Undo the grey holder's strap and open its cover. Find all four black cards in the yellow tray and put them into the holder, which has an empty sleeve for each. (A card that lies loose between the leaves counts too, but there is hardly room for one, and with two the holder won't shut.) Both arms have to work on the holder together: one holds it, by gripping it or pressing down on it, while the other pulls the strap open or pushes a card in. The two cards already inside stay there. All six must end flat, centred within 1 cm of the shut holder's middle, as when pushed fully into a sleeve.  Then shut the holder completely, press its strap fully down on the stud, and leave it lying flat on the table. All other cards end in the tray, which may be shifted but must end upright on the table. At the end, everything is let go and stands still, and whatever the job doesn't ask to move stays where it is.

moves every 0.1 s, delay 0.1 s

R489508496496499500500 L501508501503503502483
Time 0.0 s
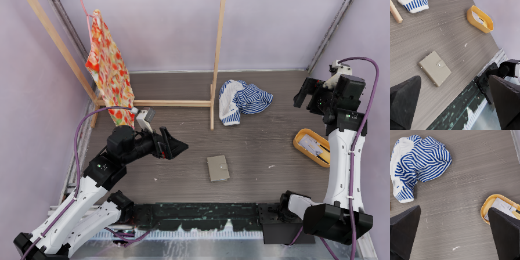C560 R593665379504554584597517484087 L482673345576528558560437451088

R478515492492497499500 L501516503506506504483
R468523488488496499500 L502524504509509506487
R465528485485496498500 L505526505512512506500
R470528483485499498500 L507521504514515505500
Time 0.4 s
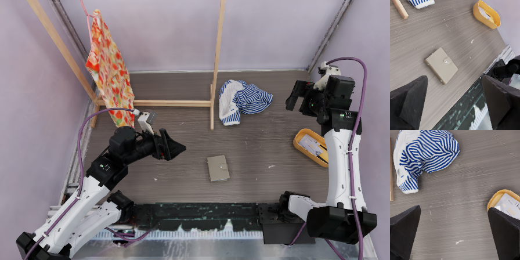C560 R585668378499559580598516490087 L481680346576531557562440450071

R471529483484500497500 L508518505516516505500
R472531483484501497500 L508516505517516505500
R471533483483501497500 L509517505518517505500
R481526487487502497500 L508511503515514503500
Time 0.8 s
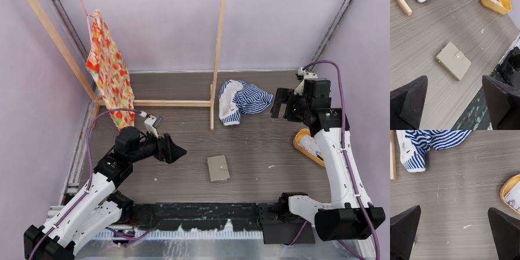C560 R573675374495570571599513495087 L481689348579533552561449439071

R482525487487502497500 L508511503515514503500
R480525487487502497500 L508511503516515503500
R473528485485501496500 L507516504517516504500
R478524487487501497500 L506512503515513503500
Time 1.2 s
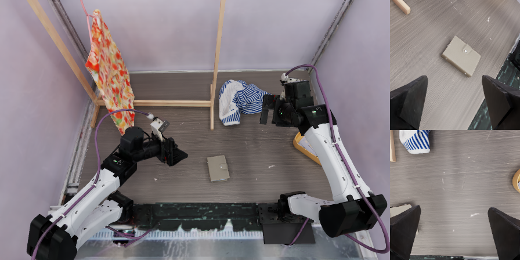C560 R566681371494577563599510496087 L483695349582534546557456431071

R479523487487502496500 L507513503515514503500
R479522487488502496500 L507513503516514503500
R473524486487500496500 L507517505517515503500
R477518489489500497500 L506514503514513503500
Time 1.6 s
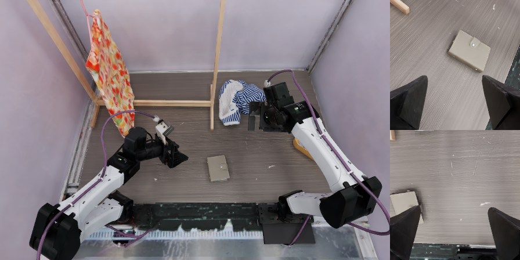C560 R556689367494585552600508499087 L484702350584535541552466422071

R479517490489501497500 L506513503514514502500
R477516490489501497500 L507511504516515502500
R469517488488500496500 L507517505516516503500
R474512491491500497500 L506515502514513503500
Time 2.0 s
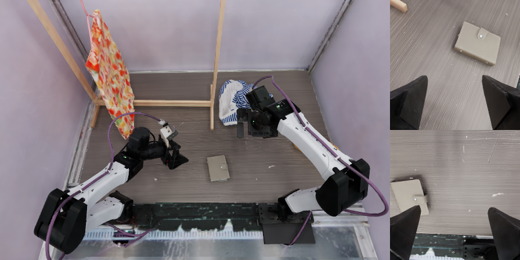C560 R546698362494593537600505503087 L484710351586537535545477414071

R475512491491500497500 L506513502514513502500
R475512491491500498500 L506512503515514502500
R468515489489499498500 L506516504515515503500
R472513490490498498500 L506513501512513502500
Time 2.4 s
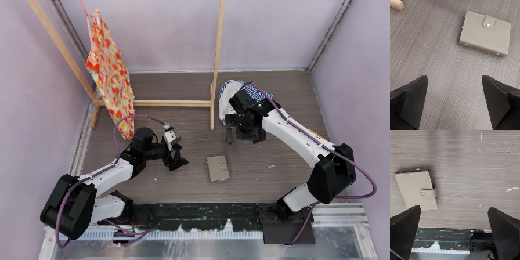C560 R538704359496596527600502506087 L485717352587540530538486408071

R471514488488499499500 L505510501512512501500
R471514488488499499500 L506507501512511500500
R465516486487498499500 L506510501511511501500
R472513487489498499500 L505508499508510500500
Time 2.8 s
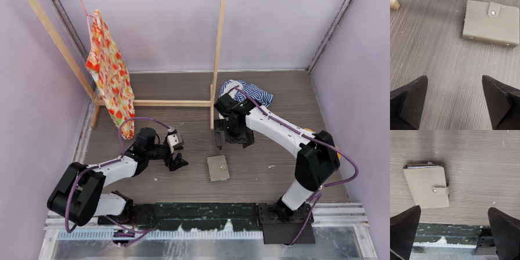C560 R528710357497599516600501510087 L486722353587541526531495405071

R475516486489498499500 L504502498507508499500
R478516488490499499500 L504497498505506498500
R477516490491499499500 L504495497504505498500
R481519491492499499500 L504496497503505498500
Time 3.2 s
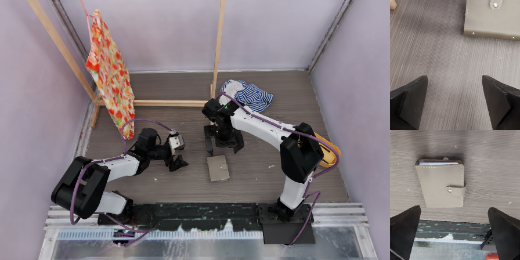C560 R521717354499600506599501513087 L486724354587542525527499404071

R486517493494500499500 L503496497503504497500
R490513497497501500500 L503496497502504498500
R492511499 L502497498501502498500
R493509499 L502499498
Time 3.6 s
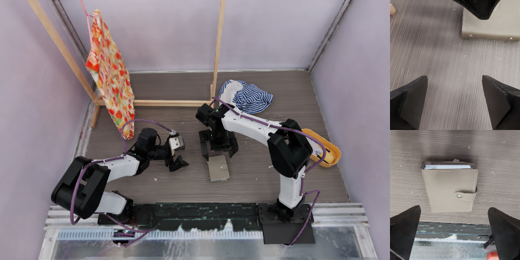C560 R517723352500600500599500515087 L487723353589540523524501403071

R496509498
R499511497
R500513496497501499500
R501514495497501498500
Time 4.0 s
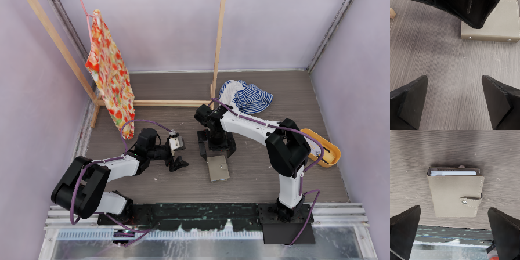C560 R515725353498600502599501514087 L487723353589539522524502403071

R501514495497501498500
R502510496
R502507496
R501504496
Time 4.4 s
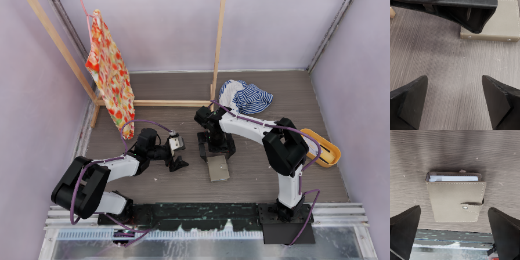C560 R515727353499600501599501514087 L487723353589539522524502403071

R502504496
R502504495
R502504495
R503503495
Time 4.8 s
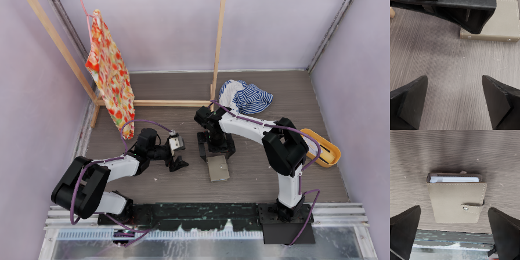C560 R515728353498600501599501514087 L487723353589539522524501403071

R503502496
R502501496
R501500497
R501500498
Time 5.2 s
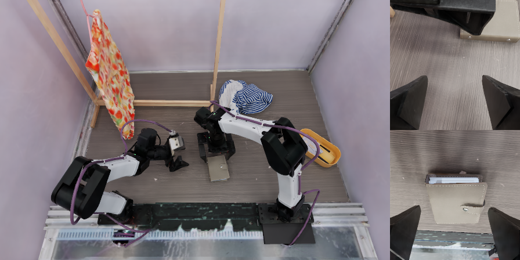C560 R515728352499600500599501513087 L487723353589539522524501403071

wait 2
R502500499
hold
R502504500
R502509502
R502513502
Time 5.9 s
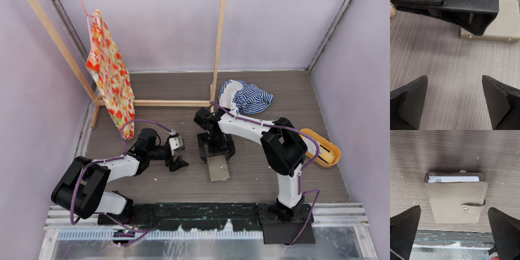C560 R516729351500600499599500514087 L487723353589540523524501403071

R500514504
R498512505
R495510507503500503500
R495510508503500503500
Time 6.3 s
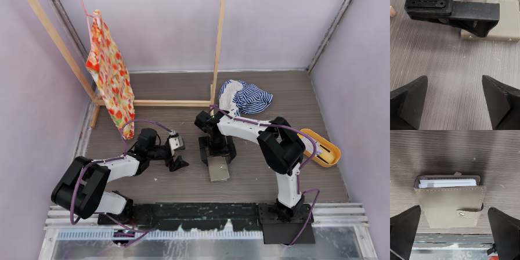C560 R517733350502600496599498514087 L487723353589540523524501403071

R495510507503500503500
R495512507503500503500
R495511507503499503500
R495511508503499503500
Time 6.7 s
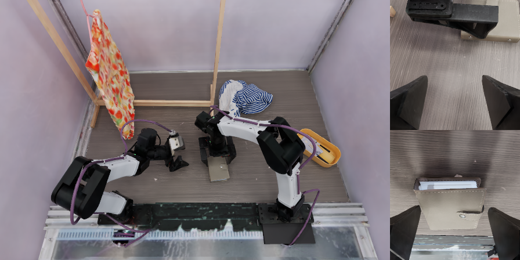C560 R517734350502600496599499513087 L487723353589540523524501403071

R495506508503500502500
R495501509503500502500
R496500508503499502500
R496500508503499502500
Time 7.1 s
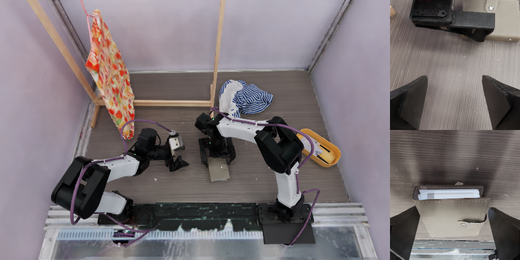C560 R517736350502600496599499513087 L487723353589540523524501403071

R496499507503499502500
R497499505
R498499504
R500499503
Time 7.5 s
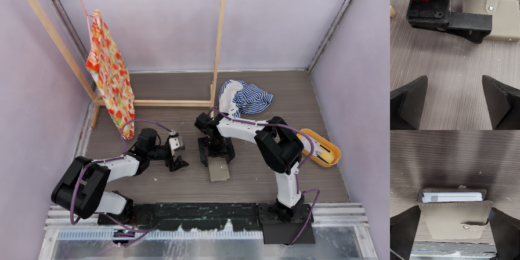C560 R516737351500600498599500513087 L487723353589540523524501403071

R500499502
R501499502
R501499502
hold
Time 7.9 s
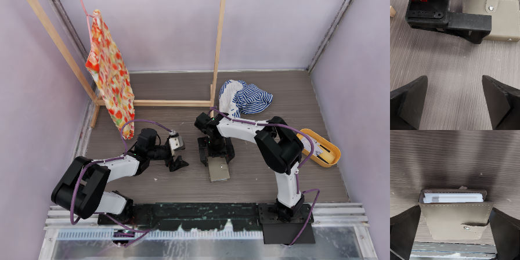C560 R516737351499600498599501514087 L487723353589540523524501403071

hold
hold
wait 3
R500499501500501500481
R500499501500501500481
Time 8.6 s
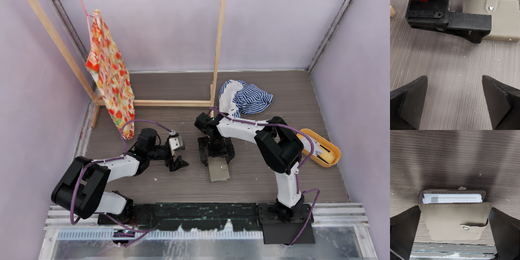C560 R516737351500600499599500514085 L487723353589540523524501403071

R499499500500501500485
R499499500500501500490
R499499500500501500490
R499499500500501500490
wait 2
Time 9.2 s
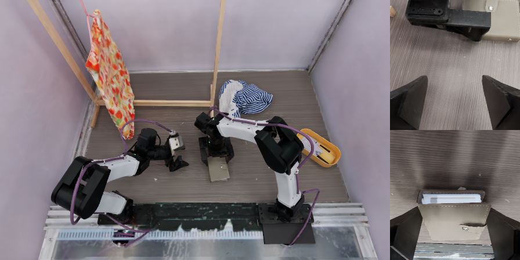C560 R516737351500600499599500514080 L487723353589540523524501403071

R498496502
R497493504500499500490
R494491512500498500490
R494492516499496499490
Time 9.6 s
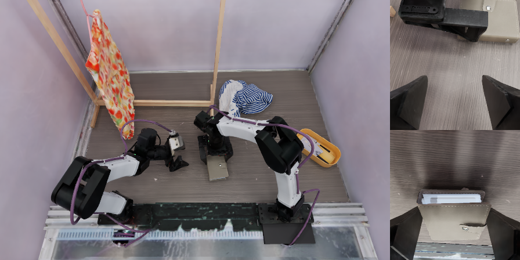C560 R514735353498600501599502514080 L487723353589540523524501403071

R494497520498494498490
R497501518497493497490
R499502515497493497490
R501502508497493497490
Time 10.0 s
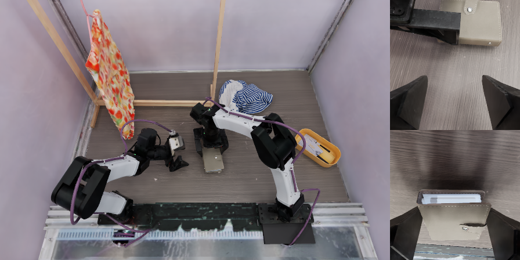C560 R510733361497600502599503516080 L487723353589540523524501403071

R502503506497494497490
R502504504497494498490
R501505504497495498490
R502505504497495498490
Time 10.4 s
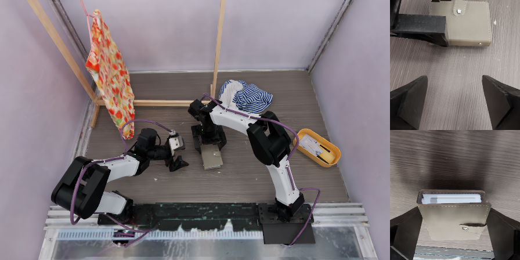C560 R509733365498600502598502520080 L487723353589540523524501403071

R502504502497496498490
R502505501498496498490
R503507499498496498490
R503507498498497498490
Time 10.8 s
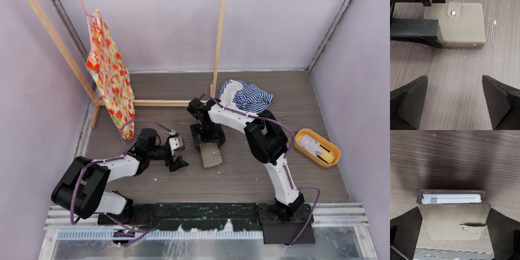C560 R508735367498600501598502522080 L487723353589540523524501403071

R503506498498497499490
R502504498498497499490
R502502499
R502502499
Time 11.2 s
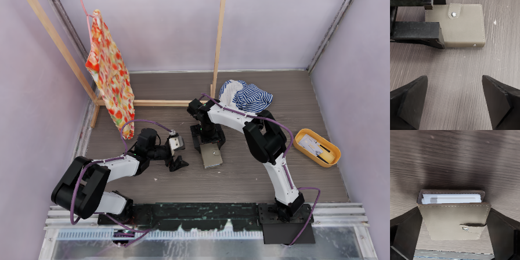C560 R508736367499600500597501522080 L487723353589540523524501403071

R502502498
R503502497
R502501497
R501501497
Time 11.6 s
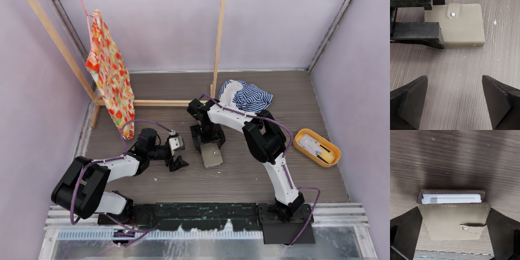C560 R508736367499600500597501524080 L487723353589540523524501403071

R501500498
hold
R500500499500501500514
R499500499500501501509
